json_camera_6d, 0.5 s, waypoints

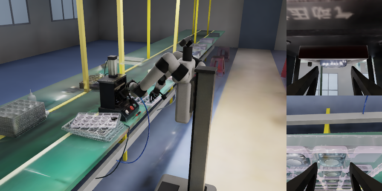R 78 40 2348, -38 79 48, -42 31 -85, 47. L -209 32 2078, -66 57 49, -37 32 -87, 48. Camera 867, 0 -94 -34
{"right": {"position": [0.078, 0.040, 2.348], "rotation": [0.823, 0.527, -0.212, -0.420, 0.313, -0.852], "gripper": 0.047}, "left": {"position": [-0.209, 0.032, 2.078], "rotation": [0.656, 0.755, -0.003, -0.370, 0.318, -0.873], "gripper": 0.048}}

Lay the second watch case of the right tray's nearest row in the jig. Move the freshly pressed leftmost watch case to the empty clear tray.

{"right": {"position": [0.075, 0.049, 2.354], "rotation": [0.825, 0.518, -0.224, -0.426, 0.311, -0.849], "gripper": 0.048}, "left": {"position": [-0.212, 0.038, 2.082], "rotation": [0.659, 0.752, 0.000, -0.373, 0.327, -0.868], "gripper": 0.049}}
